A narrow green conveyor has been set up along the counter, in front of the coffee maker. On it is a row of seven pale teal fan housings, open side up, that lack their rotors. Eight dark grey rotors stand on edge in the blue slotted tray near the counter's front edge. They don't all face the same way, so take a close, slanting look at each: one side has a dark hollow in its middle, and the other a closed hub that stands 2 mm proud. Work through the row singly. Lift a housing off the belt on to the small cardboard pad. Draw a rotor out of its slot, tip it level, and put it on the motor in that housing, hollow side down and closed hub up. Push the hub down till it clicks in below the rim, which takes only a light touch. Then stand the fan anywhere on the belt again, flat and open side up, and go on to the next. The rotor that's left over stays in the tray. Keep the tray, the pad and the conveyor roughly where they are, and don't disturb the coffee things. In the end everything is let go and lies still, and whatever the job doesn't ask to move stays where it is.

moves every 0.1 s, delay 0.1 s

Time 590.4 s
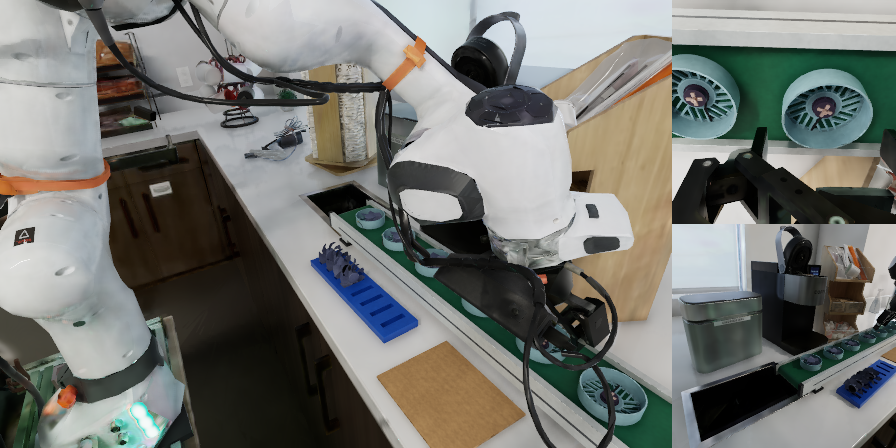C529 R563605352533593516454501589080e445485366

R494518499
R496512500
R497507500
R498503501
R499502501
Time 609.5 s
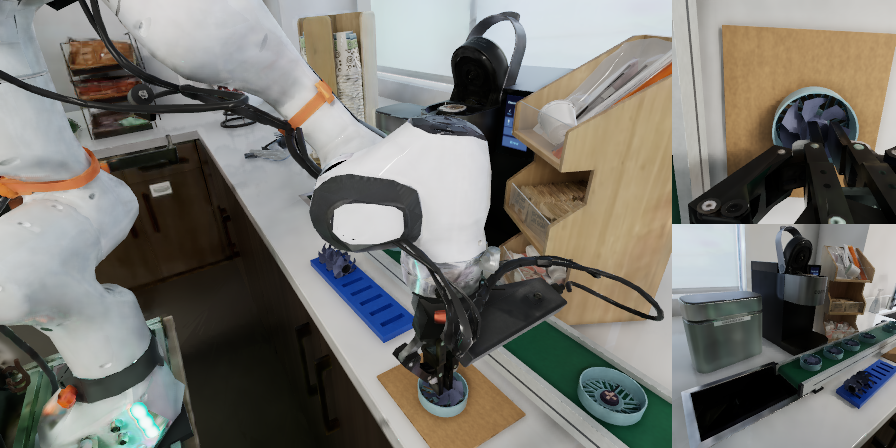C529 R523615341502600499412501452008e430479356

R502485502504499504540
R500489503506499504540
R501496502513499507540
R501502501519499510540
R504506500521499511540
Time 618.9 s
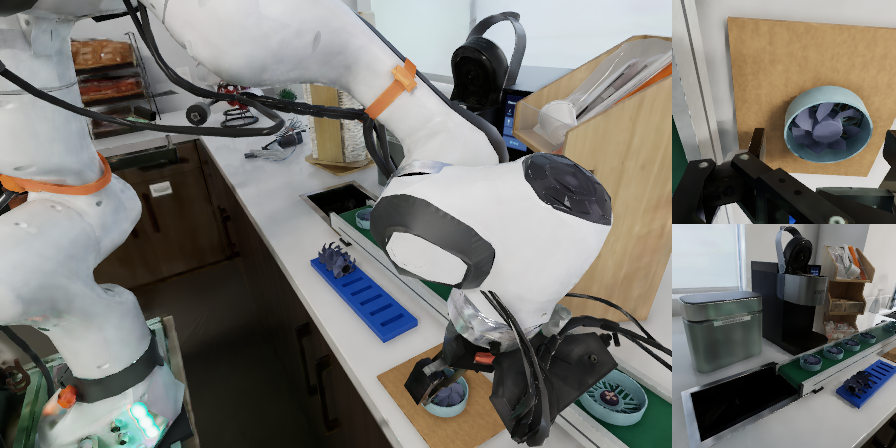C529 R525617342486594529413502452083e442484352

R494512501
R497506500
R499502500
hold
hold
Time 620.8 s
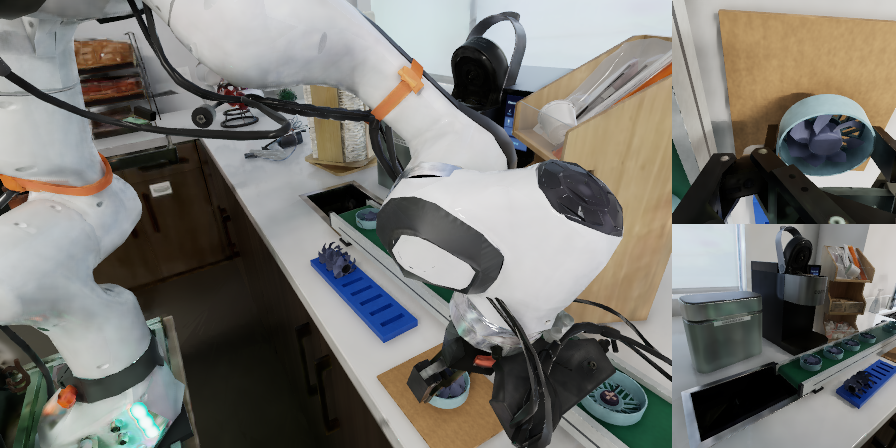C529 R525614343483593532412501452065e442484352

R513446503497528501490
R522467506497543502490
R531486510498556503490
R538497512499563502490
R541502514499567502490
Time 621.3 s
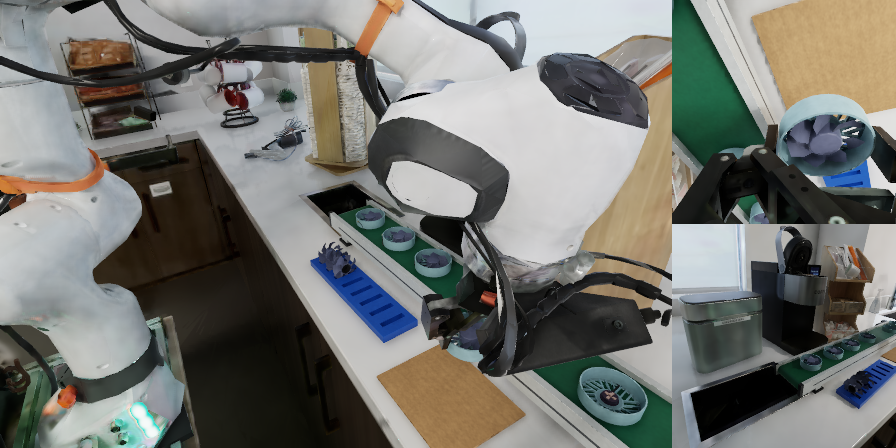C529 R534597344498593535400501493065e434480353

R542503517499568502490
R541502518499568501490
R541501518499567501490
R536505517500556500490
R531509514500545499490
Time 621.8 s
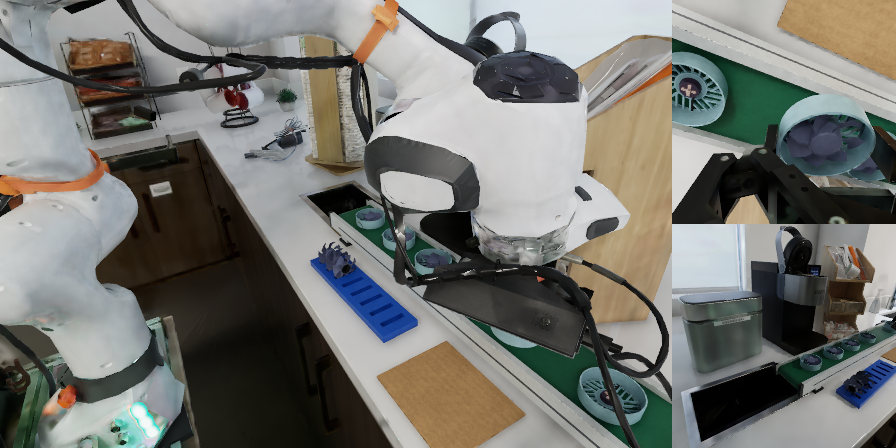C529 R551597349524594525428499569065e435480356

R527521511499529499490
R525531509498517498490
R518531506498509499490
R513525504498505500490
R509517504499503500490
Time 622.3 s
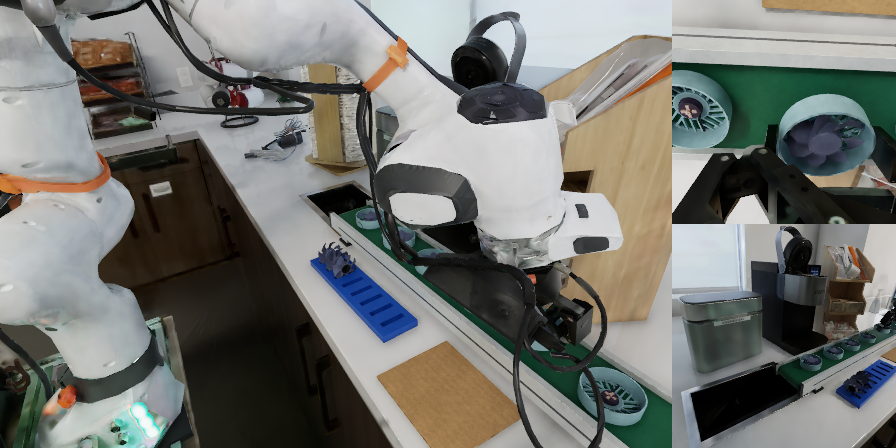C529 R559606352531594517452500588065e441483358

R506510504
R505505505500502500490
R504503505
R505501505
R505500505
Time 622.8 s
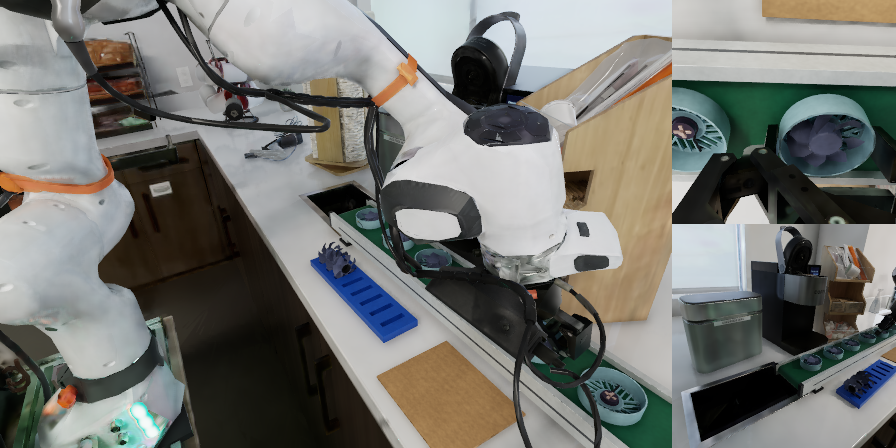C529 R559610352529594516453500588065e445485358

R505499505
R505499506
R504499506
R504500505
R503500503
R502500501
hold
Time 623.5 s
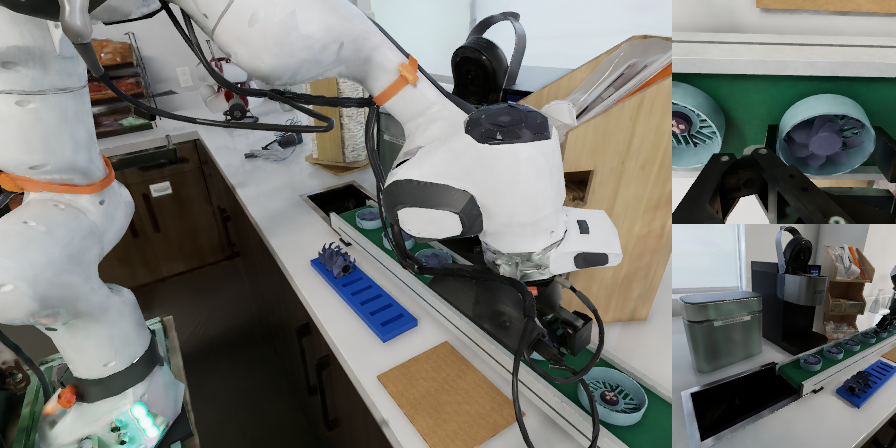C529 R560610353530594516454499589065e445485358

hold
hold
hold
R499501499500500500515
R499502500500500500515
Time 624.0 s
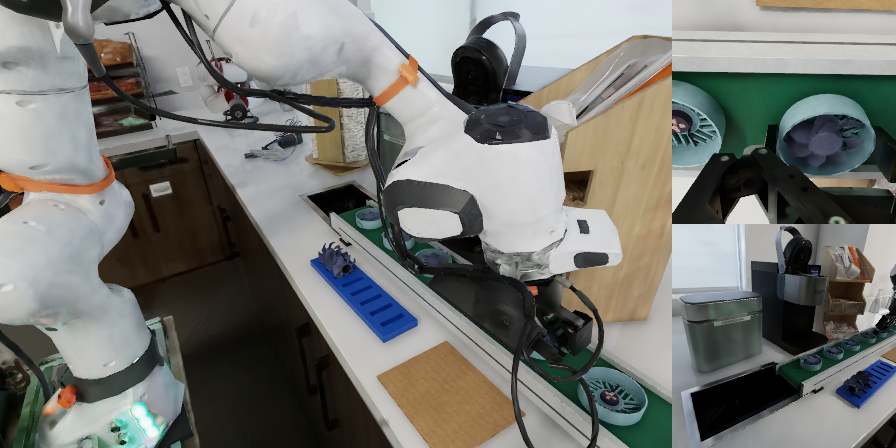C529 R560610353530594516454500589065e445485358

R499502500500500500515
R499502500500500500508
R499501500
hold
R499494500
R499488500
R501477496
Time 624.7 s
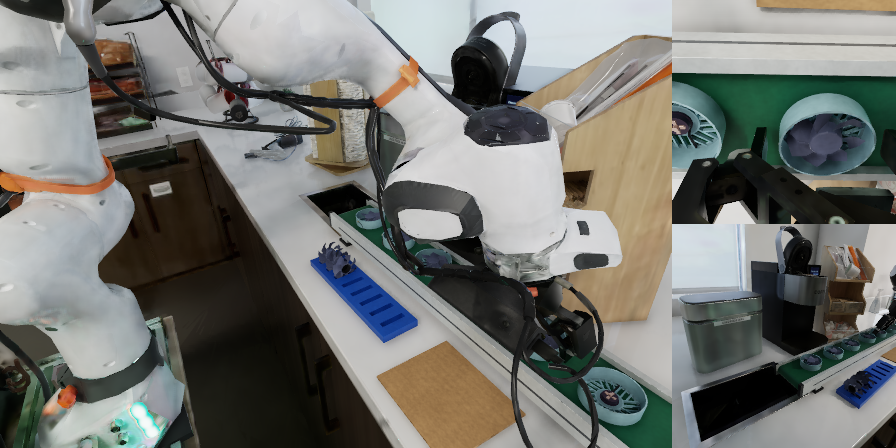C529 R561610353530594516454500589080e446485358

R502468493
R509473473
R514483455500499500500
R521495438499499500500
R526505430499498500500
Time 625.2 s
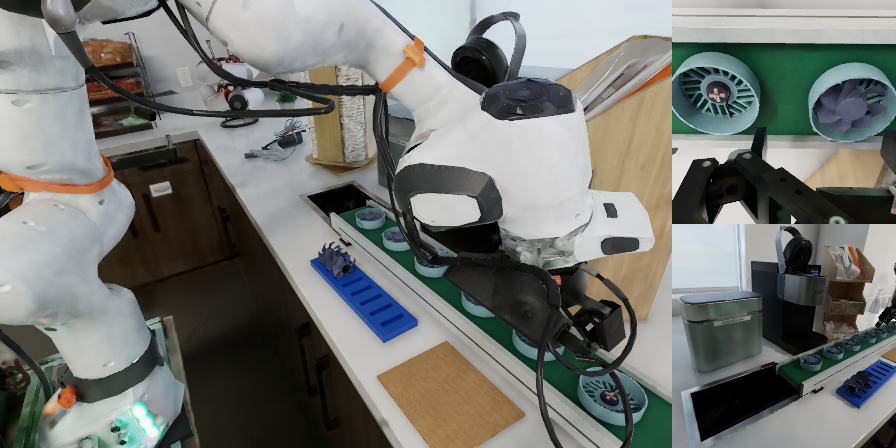C529 R565603346533593515456501590080e445485356

R523509445
R519509463501497500500
R513506484501497500500
R507502496501497500500
R503499501502497501500
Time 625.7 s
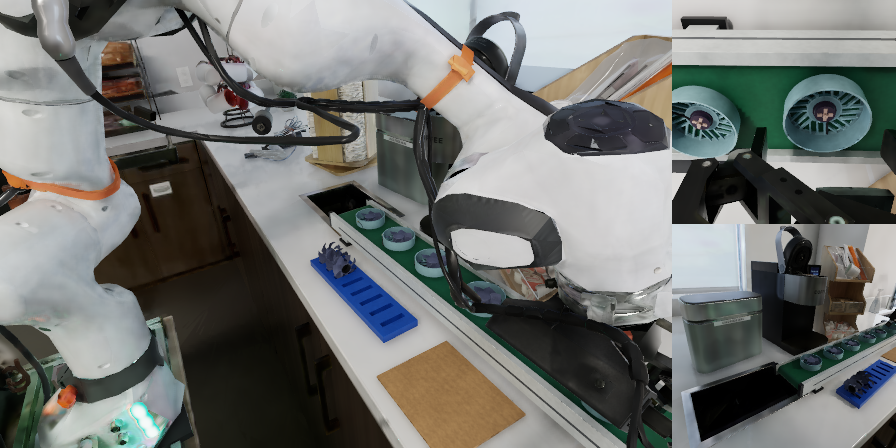C529 R572605328534593513457504590080e451489352

R501498502502497501500
R500498502502497501500
R499499501502497501500
hold
hold
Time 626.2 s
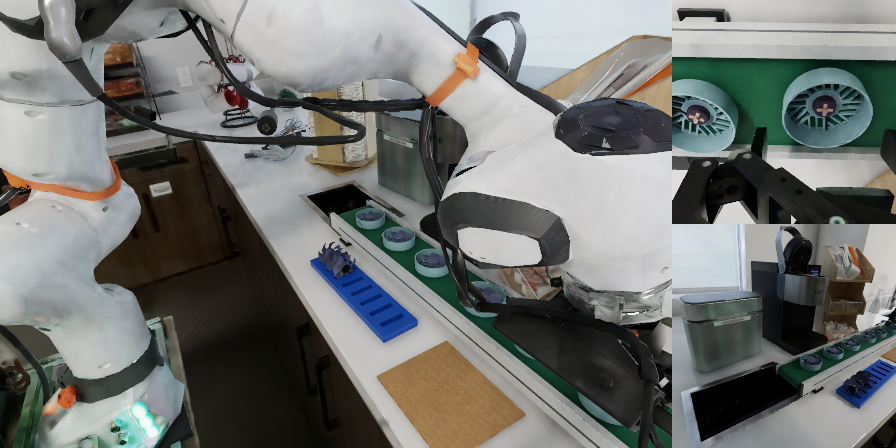C529 R572605329534593514455502589080e452490352

R499500498
R499500498
hold
hold
hold
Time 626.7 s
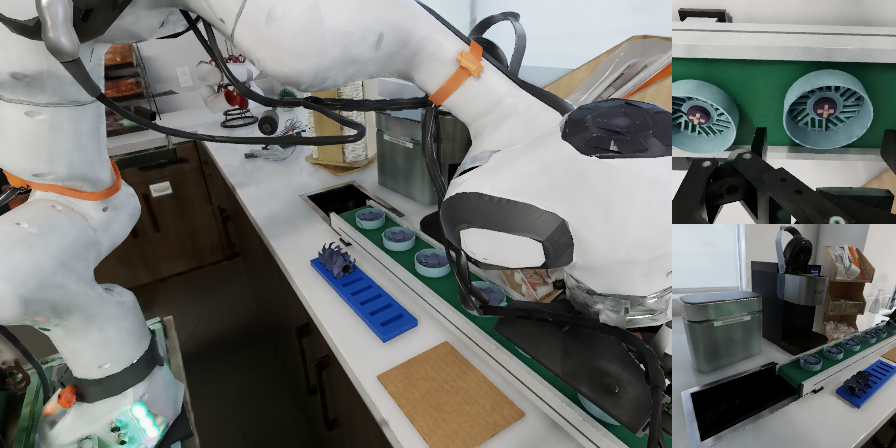C529 R572605329533593515454501589080e452490351

hold
R499502500
R499505500
R496512501500500502500
R494518501
R495518501500500503500
R495515501
R497509500
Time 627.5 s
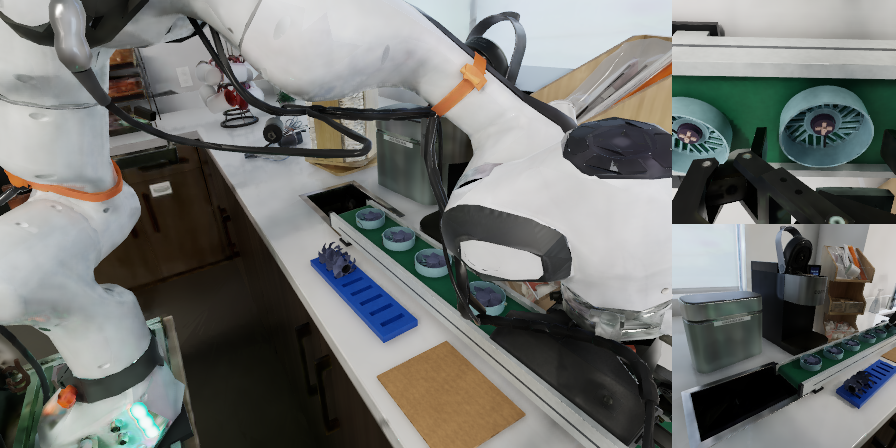C529 R571609329531594516454500589080e454491351

R499503500
hold
hold
hold
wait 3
R500499500499500499460
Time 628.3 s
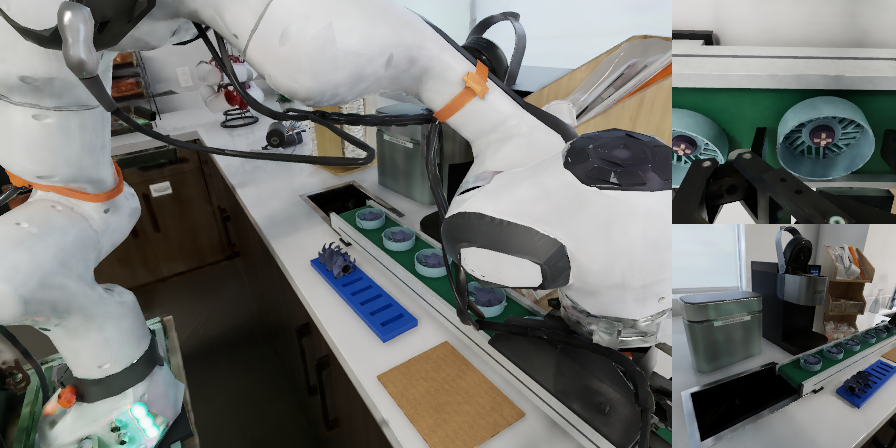C529 R570611329530594516454499589080e455492351

R500499500499500499460
R500500500499500499460
R499500501500500500460
R497495500500500500460
R495490499500500500460
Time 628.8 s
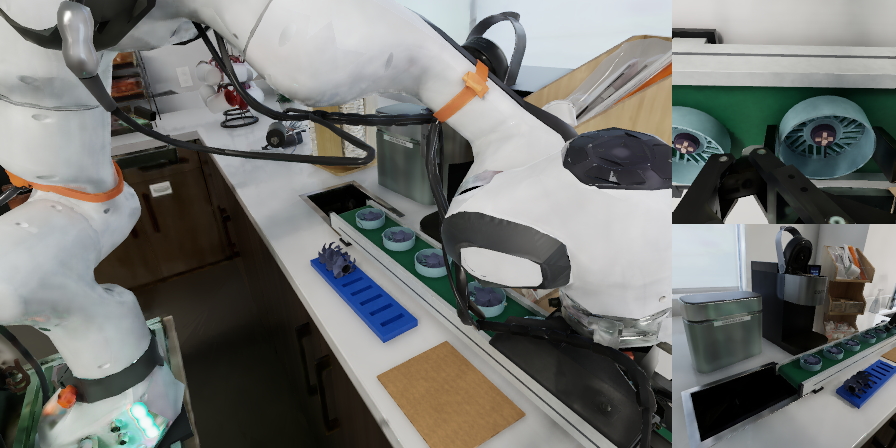C529 R571611329530594516454500589066e454491351

R490474497
R484459494
R474459496500508501490
R465466500500515502490
R451481508501531503490
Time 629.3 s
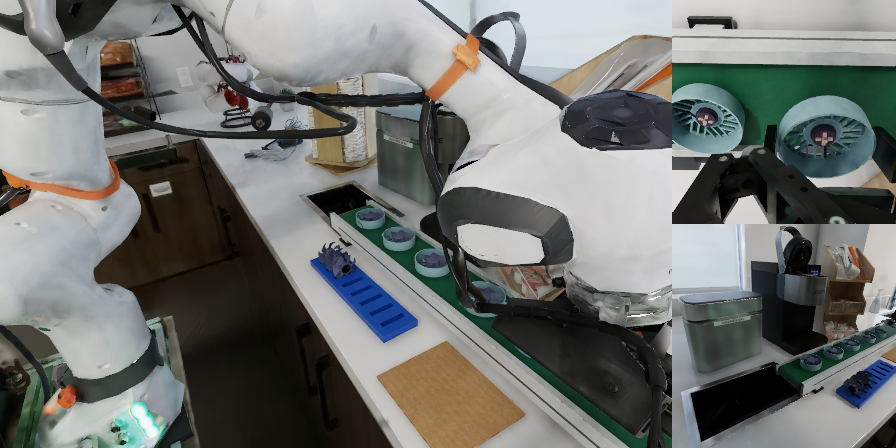C529 R570602327533593515457501590066e450488352

R456492511500528503490
R452499515500533502490
R459500513500528501490
R457500511500532501490
R460498510500531501490
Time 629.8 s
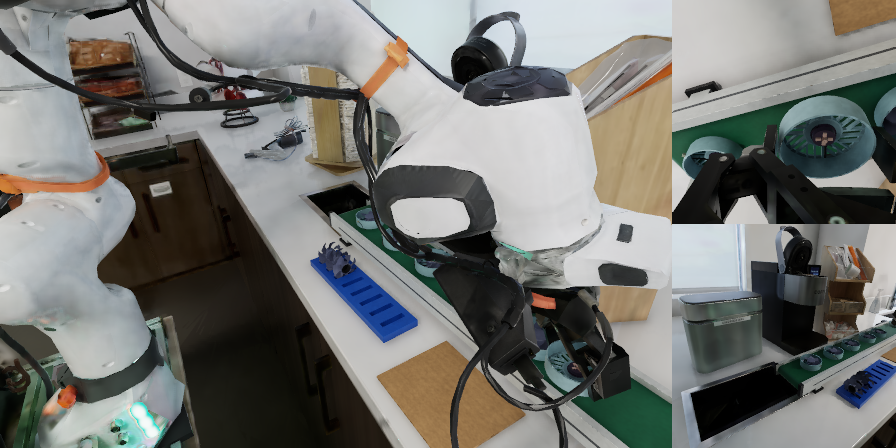C529 R558599330534594503491500600066e438482355

R459497511501533501490
R460497512501533499490
R458497512501535499490
R459497511501534499490
R457497512501536499490
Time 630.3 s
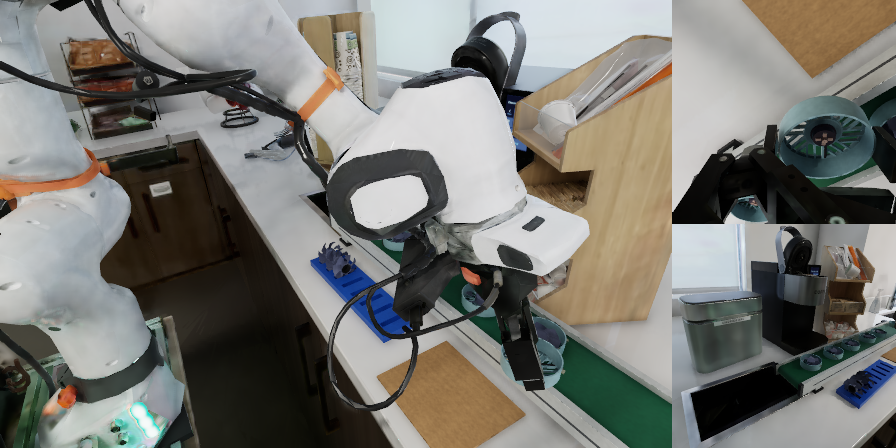C529 R547600334531594489530501595066e430479356

R460497510501534499490
R456502512501538499490
R462502509500532499490
R457507509500538500490
R465505504499531500490
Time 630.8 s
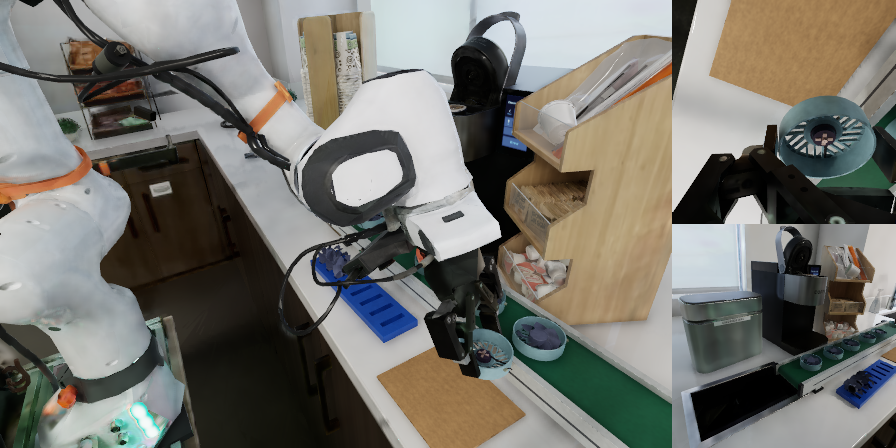C529 R535602339526594478566499575066e422477356

R471520502499528498490
R477536500498525497490
R483542497498518498490
R490543498499512498490
R496533498500507499490
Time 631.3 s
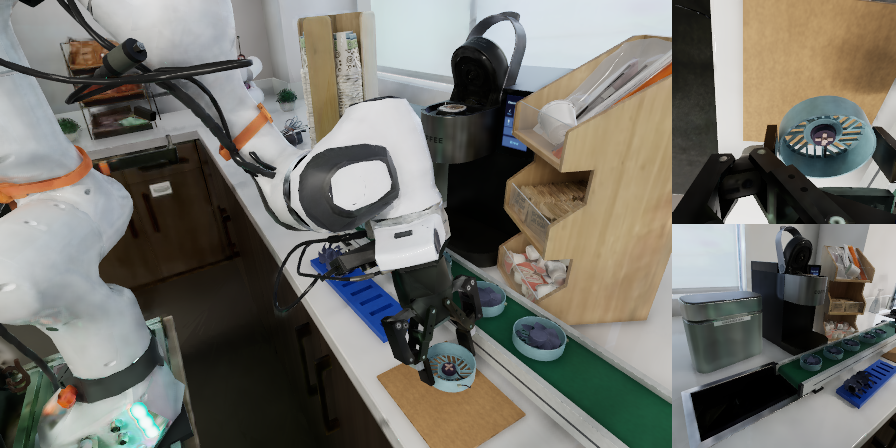C529 R526611341520593470585498552066e423477357

R497524498500504500490
R498516498500503501490
R498511498
R499508497
R500506497500502500490
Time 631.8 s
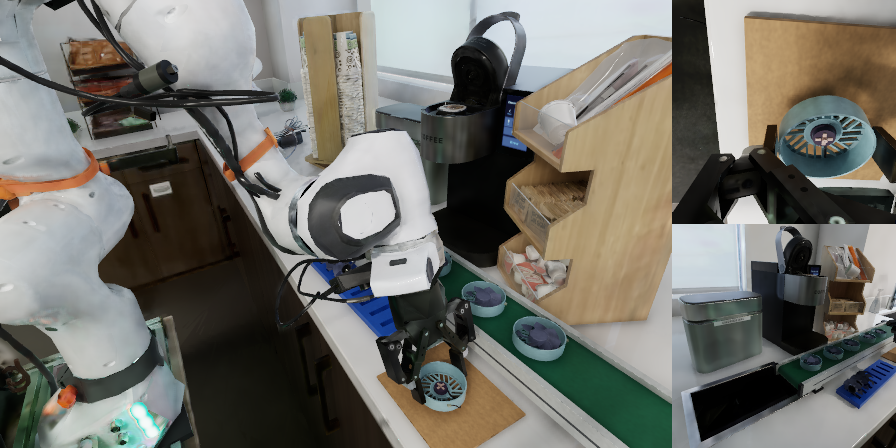C529 R524619342517594471587499550066e429478357

R501505497
R501503497
R501503498
R501502498
R501502498
R501502498
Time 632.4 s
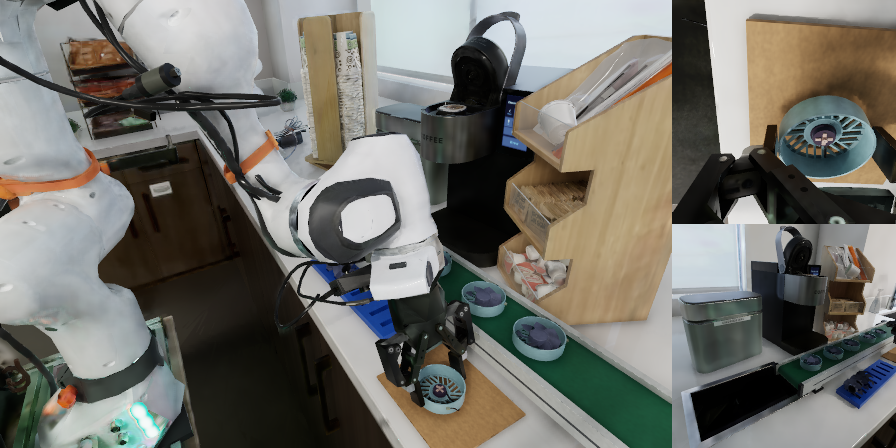C529 R524620341517594471587500549066e430479357

R502501499
R502501499
R502500499
hold
hold
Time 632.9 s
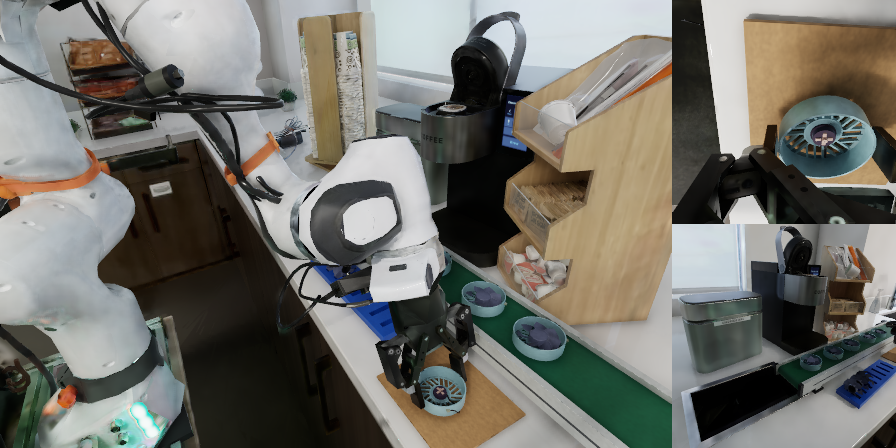C529 R524620341517594471588499548066e431479357

hold
hold
hold
R499501500499500501514
R498503500499500502514
R498503500499500501514
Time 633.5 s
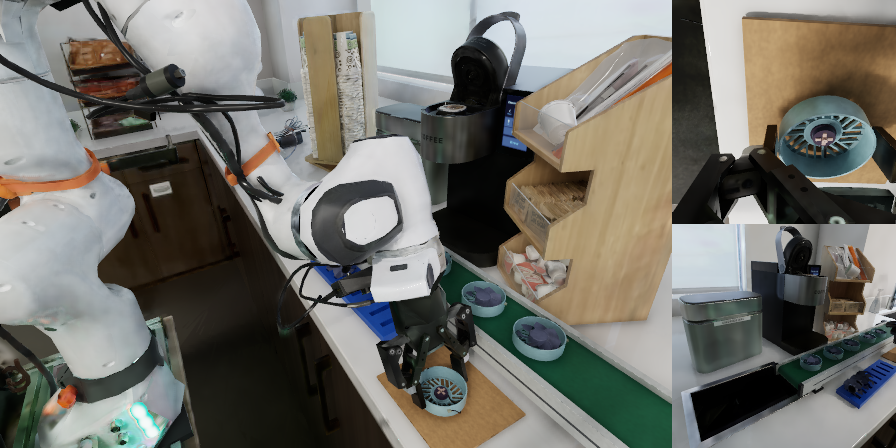C529 R524620341517594470588499548070e431479357

R498502500500500501507
hold
hold
R499494499
R500488499
R499471501
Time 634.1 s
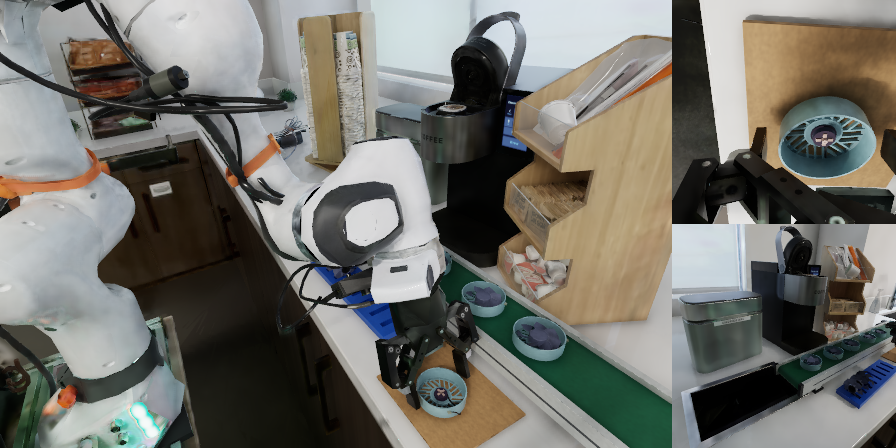C529 R524621341517594470588500548080e431479357

R498454502
R489453516499499501500
R480458530498499500500
R467473553497499500500
R456485569497500500500
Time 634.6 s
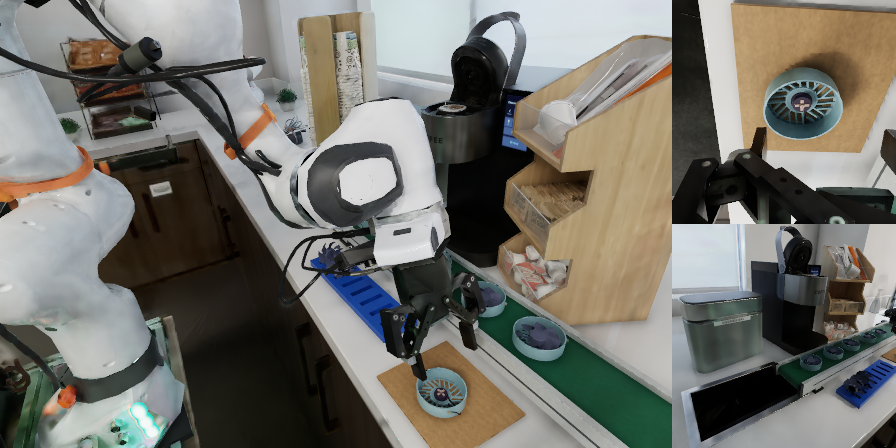C529 R526609345519593469588499548080e423477359

R449492579497501500500
R448494580496501499500
R448494578496501499500
R449494575496502499500
R451494574496502499500
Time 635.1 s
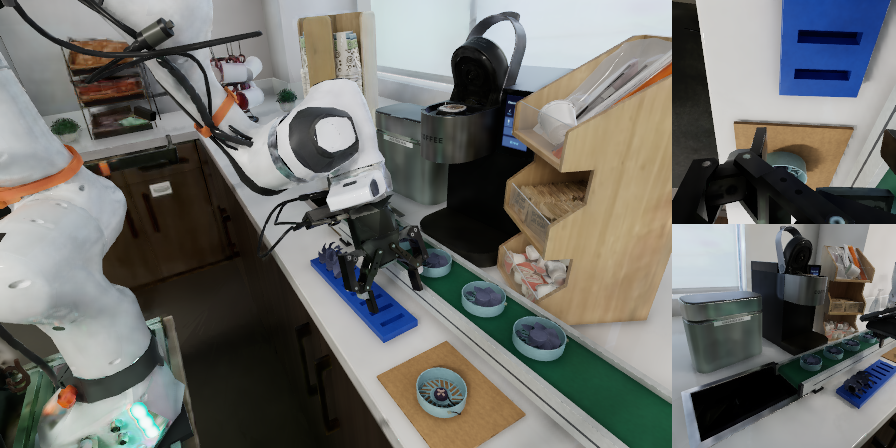C529 R513608376521591465587500550080e413475364

R452494574496502499500
R455494573496502499500
R458494572496503499500
R467498559497503500500
R474504547498503501500
